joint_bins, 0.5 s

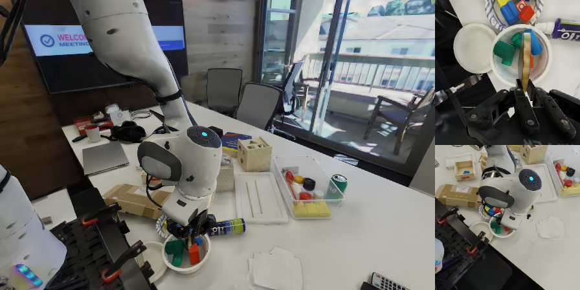R joints -3 22 -18 -150 40 158 56, 333 -147 146, -7 19 -98, 90 -42 -15, 14. Camera 134 -514 655, 58 68 -46, 75 -66 -2

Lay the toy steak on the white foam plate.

130 128 126 128 126 127 130 1
